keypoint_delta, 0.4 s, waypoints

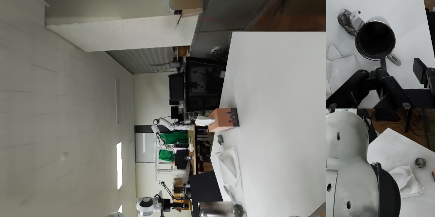R 1088 75 368, -1 100 1, 93 1 38, 42. Camera 385, 95 -8 -30, 8 100 0

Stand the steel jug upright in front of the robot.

R492586515506500502498500498
